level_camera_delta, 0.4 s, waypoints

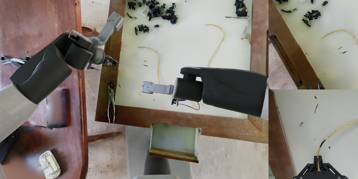R 83 693 44, 0 100 -1, 23 1 97, 3. L -190 616 198, 7 98 17, 82 5 -58, 20. Camera 723, -15 98 11, 99 15 0

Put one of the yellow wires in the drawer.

R506499504501464499497 L500500500500500500499
